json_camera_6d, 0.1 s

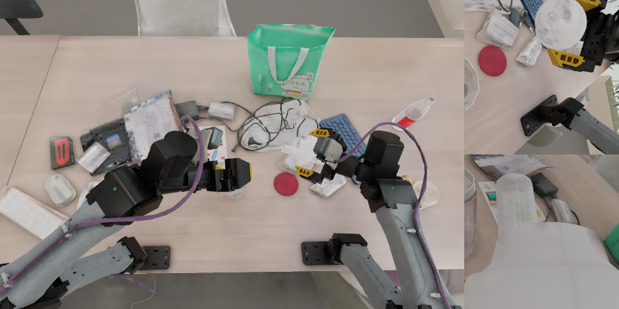R 202 -8 675, -77 -32 55, 41 -91 5, 90. L 5 39 562, 79 -4 61, 61 -7 -79, 93. Camera 850, 1 -38 -93
{"right": {"position": [0.202, -0.008, 0.675], "rotation": [-0.482, -0.262, -0.836, 0.412, -0.910, 0.048], "gripper": 0.090}, "left": {"position": [0.005, 0.039, 0.562], "rotation": [-0.080, -0.996, 0.032, 0.611, -0.074, -0.788], "gripper": 0.093}}

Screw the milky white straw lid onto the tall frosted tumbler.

{"right": {"position": [0.125, -0.004, 0.623], "rotation": [-0.266, 0.087, -0.960, 0.197, -0.970, -0.143], "gripper": 0.080}, "left": {"position": [0.022, 0.026, 0.558], "rotation": [-0.130, -0.990, 0.048, 0.545, -0.112, -0.831], "gripper": 0.093}}
